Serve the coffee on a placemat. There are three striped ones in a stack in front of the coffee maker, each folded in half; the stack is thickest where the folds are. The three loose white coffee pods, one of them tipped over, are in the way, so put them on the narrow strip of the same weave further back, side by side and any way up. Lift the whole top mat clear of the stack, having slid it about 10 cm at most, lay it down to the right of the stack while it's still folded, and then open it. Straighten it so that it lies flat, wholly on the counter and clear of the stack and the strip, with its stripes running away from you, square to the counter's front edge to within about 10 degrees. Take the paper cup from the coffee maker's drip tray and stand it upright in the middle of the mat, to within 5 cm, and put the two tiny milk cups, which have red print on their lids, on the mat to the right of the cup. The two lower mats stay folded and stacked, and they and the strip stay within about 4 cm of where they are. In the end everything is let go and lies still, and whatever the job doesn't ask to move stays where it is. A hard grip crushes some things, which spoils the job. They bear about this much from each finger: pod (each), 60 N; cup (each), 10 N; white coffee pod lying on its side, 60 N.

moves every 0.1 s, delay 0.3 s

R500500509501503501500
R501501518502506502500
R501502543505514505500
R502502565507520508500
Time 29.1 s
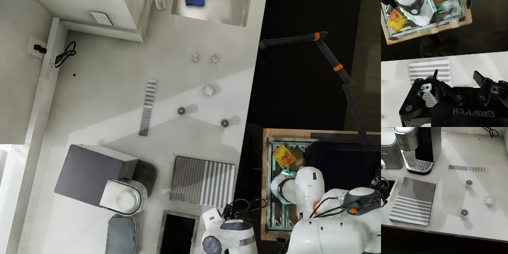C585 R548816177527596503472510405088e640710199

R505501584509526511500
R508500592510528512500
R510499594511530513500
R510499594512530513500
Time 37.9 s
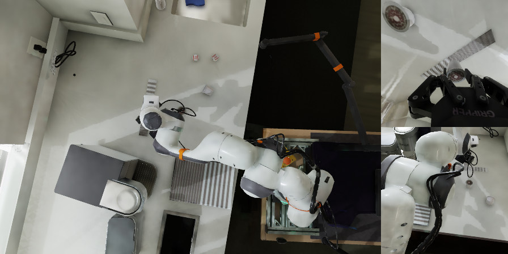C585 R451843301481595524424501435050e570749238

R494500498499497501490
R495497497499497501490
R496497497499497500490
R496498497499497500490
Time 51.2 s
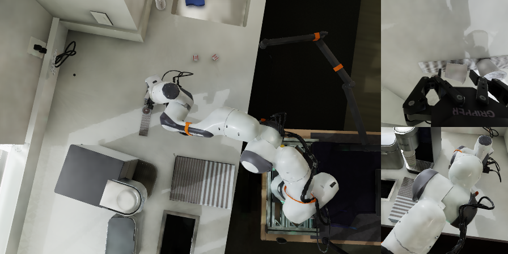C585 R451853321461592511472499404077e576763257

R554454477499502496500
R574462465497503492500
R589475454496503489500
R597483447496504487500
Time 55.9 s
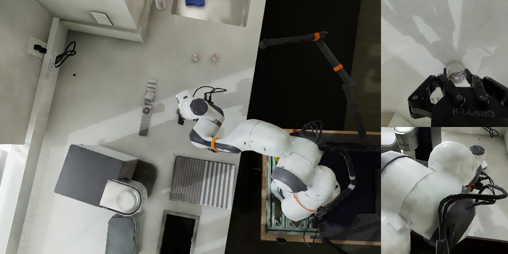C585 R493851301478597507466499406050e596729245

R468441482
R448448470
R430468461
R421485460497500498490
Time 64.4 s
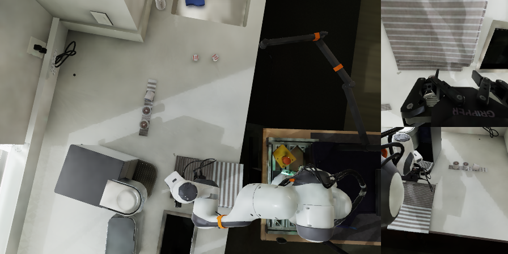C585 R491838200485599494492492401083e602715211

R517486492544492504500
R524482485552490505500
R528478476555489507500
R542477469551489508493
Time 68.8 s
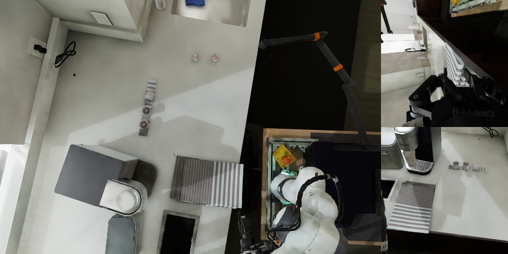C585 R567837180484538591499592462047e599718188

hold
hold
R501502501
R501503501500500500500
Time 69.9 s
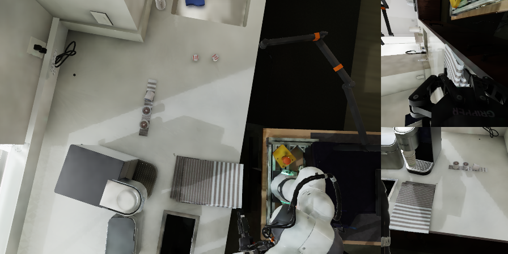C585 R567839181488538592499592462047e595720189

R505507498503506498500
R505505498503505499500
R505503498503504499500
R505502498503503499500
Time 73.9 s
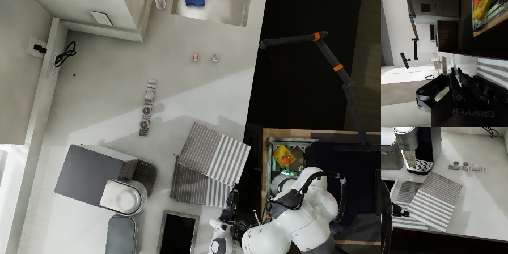C585 R560823219538517591490598486013e592720199

R475500561499533494490
R473502560499533494490
R471504559499533494490
R470507557499534494490
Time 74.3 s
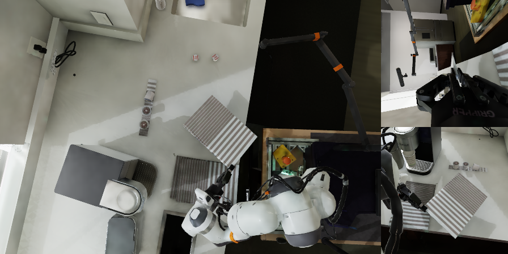C585 R554822240565520574483598488013e587723210

R468509556498534494490
R468512551498534493490
R468514546497534494490
R472515535496530494490e453580530
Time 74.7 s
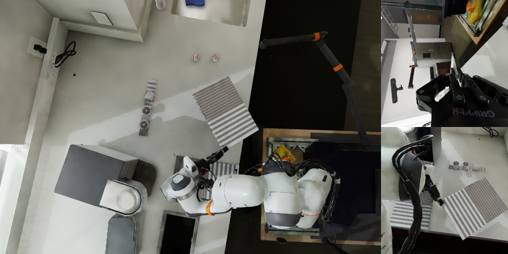C585 R547822260584521551479598493013e578733221

R474515527496527494490e458581524
R479513515496521494490
R482511505497516494490
R486509495497511495490
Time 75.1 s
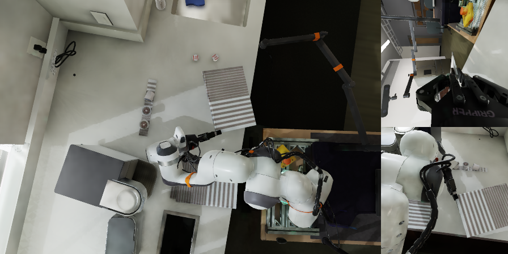C585 R540823277594522526478598498013e568747231

R490507490497507495490
R494505488497505495490
R497504487497504494490
R500503488497504494490
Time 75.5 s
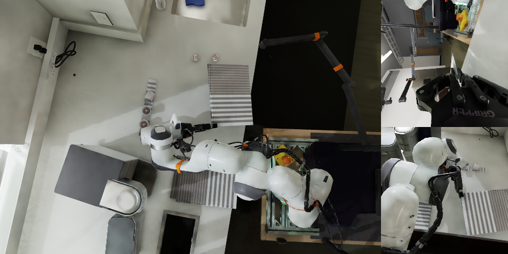C585 R536825281596522516478597500013e563758235

R501504489498504494490
R501504492498503495490
R500504495499502497490
R500502498
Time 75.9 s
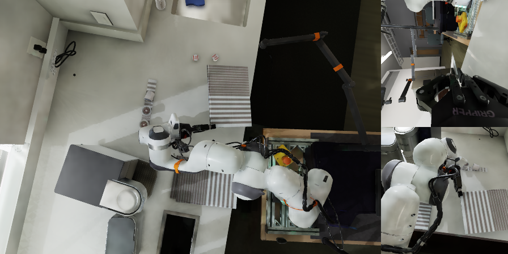C585 R535825280597520514480598499013e562760234

hold
R500497500
R500497500
R501498500
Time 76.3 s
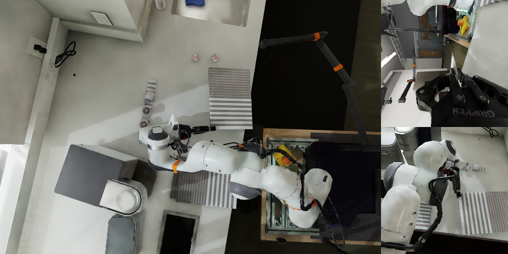C585 R535827278598517512483598498013e561764234

hold
R502499500
R502499500
R502499500
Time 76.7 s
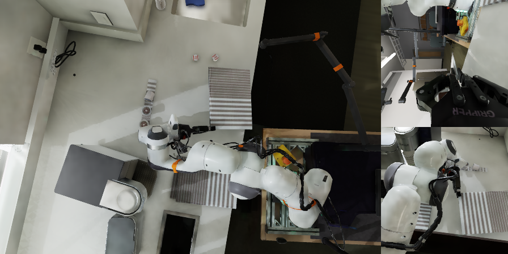C585 R535826278598518512482598498013e560765234

R502499500
R499506500
R497513500500500501490
R492528500500501504490
R486543500500502506490
R483553501500502511490
R482558502501503514490
R484554502501504517490
R486548503501506520490
R489540503501506519490
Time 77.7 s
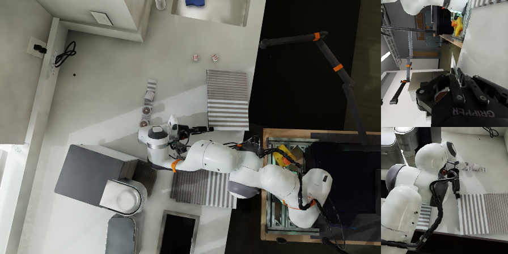C585 R532837278596525511475597495013e560767235

R492533502500505518490
R494527500500503515490
R495524498500502513490
R497519497500501510519
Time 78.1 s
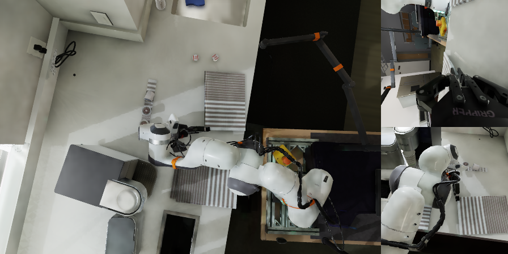C585 R529847279592539508462592497014e561767237

R500515496500501508519
R489514495499501510519
R481508494500502510510
R471504492501498511500
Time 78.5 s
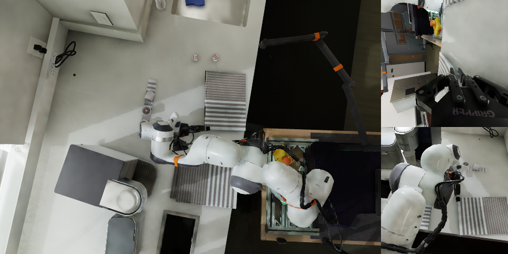C585 R528849279589545507455589496025e563764239

R463502491501495512500
R470499491502486509500
R479497493503478506500
R490496495504471502500
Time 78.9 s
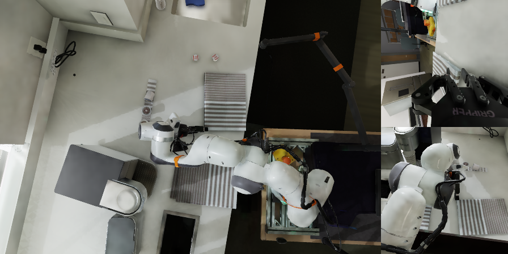C585 R523850277585553508448585494035e563761238

R498495495504468500500e513455474
R504494496504466499500e518451474
R508493497504465499500
R512492499505465499500
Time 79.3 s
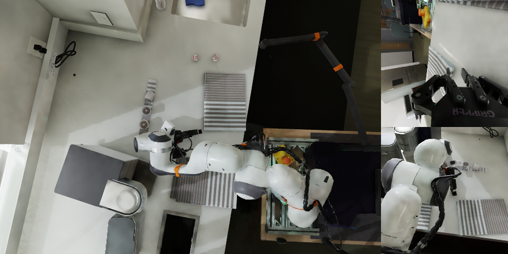C585 R516850274579556526446583485035e564755233

R514493499504465499500
R516494498504465499500
R516496496503464499500
R515497495503464499500
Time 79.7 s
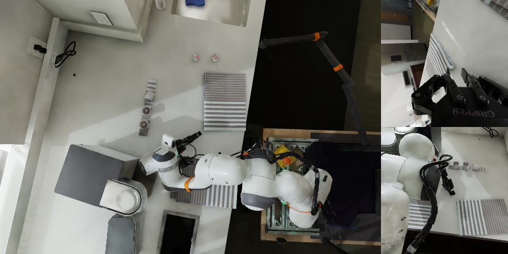C585 R517848273567553552454585472035e569744227

R515497494502464499500
R514498495502464499500
R512499496502464499500
R511499497502465499500
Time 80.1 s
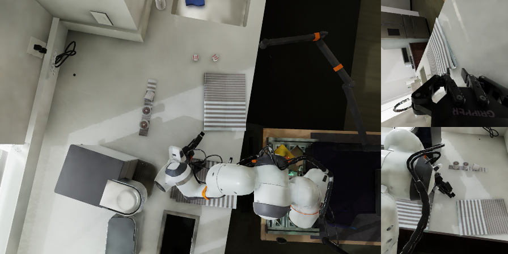C585 R521848272548550572466587463035e577734223

R510500496502467500500
R508501497501472501500
R506501497501477502500
R503501497500482502500
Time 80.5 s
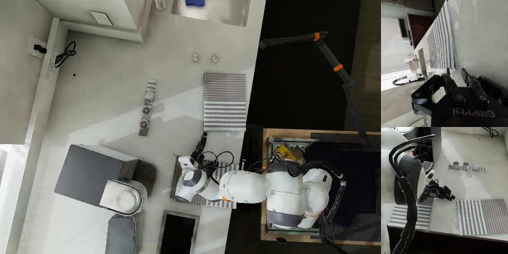C585 R525849272523546586483589457035e585726219

R500500497499486503500
R496500497499491503500
R494499497499494504500
R492500497499496504500
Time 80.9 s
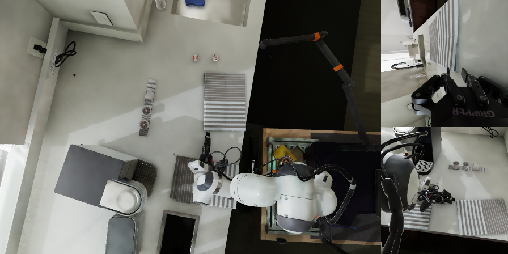C585 R528850272508544589492590456035e590722217

R491501497498496504500
R491501497498496504500
R494501498499497503500
R497500499
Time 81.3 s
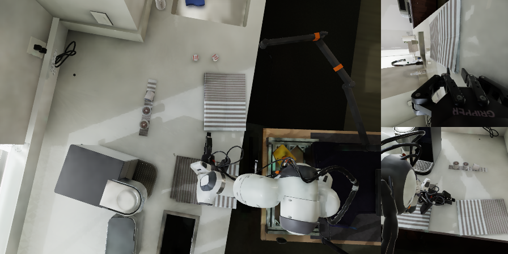C585 R528849272505544589493590456035e592720216

hold
hold
hold
hold
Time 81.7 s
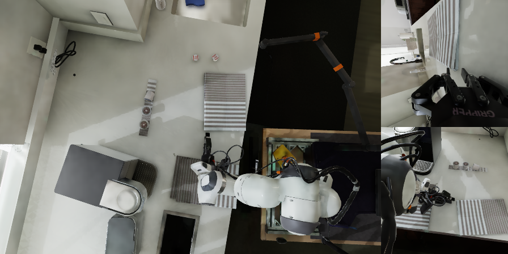C585 R527849272502545589492589455035e593720216

R504502504500499500500
R510505509500498500500
R511506515
R511506520500498500500
R507503522
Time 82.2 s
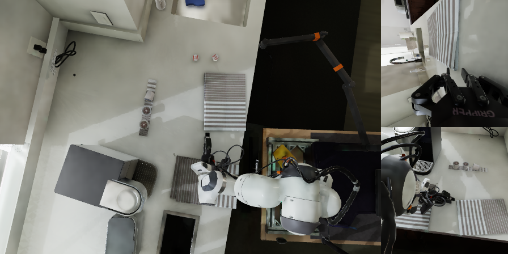C585 R527850272500545589492589455035e593720217

R504501522
R502502521
R500504519
R499504519
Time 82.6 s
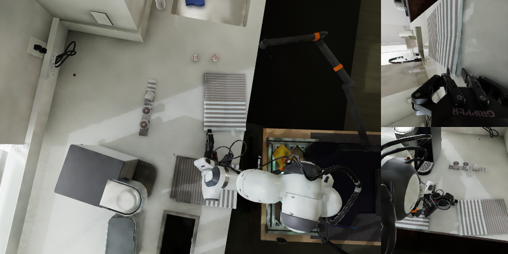C585 R530851278499545589493589455035e594720219

R498505520
R498505520
R497505519
R496504516
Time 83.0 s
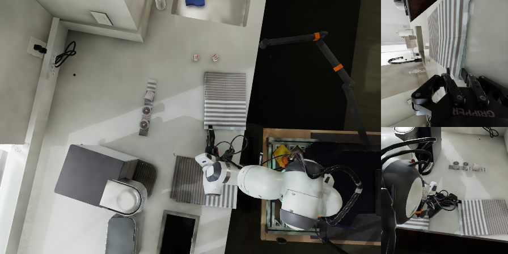C585 R531851283498545589493589455035e594720220

R495504512
R494505507499501499466
R493507502499501499466
R493507501499501499469
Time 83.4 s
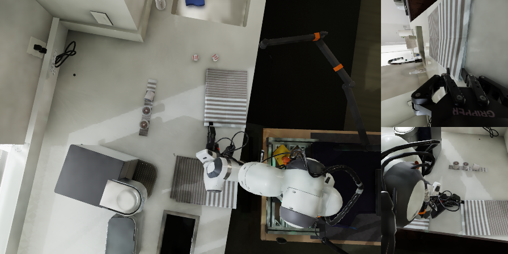C585 R531851286498545589493589455035e595720221

R494507501500501499479
R494498501504500496489
R494490502507499493495
R493471502515496484495
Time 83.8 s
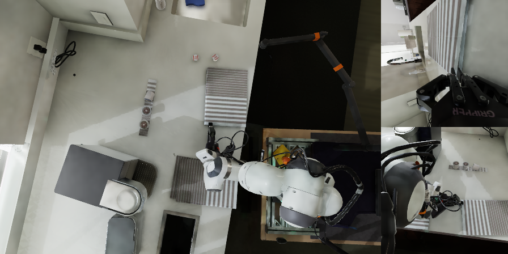C585 R531851286498546589493589454006e595720221

R492454502521493475495
R488453499517490462496
R486458496511490454496
R485465496506491448497
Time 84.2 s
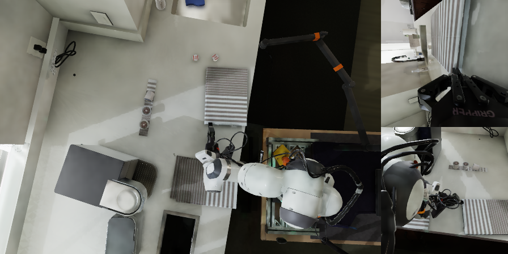C585 R531846287499537593502593464004e595720220

R485470497503493445497
R484476497501494444498
R483481496500494443498
R482486496498494443498
